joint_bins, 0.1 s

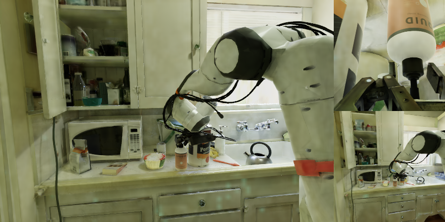R joints 30 13 -39 -122 66 169 -64, 681 -142 143, 66 -3 -75, 4 100 0, 47. Camera -81 411 431, 85 -52 -10, -52 -85 -1

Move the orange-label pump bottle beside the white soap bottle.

128 129 128 129 128 128 128 123
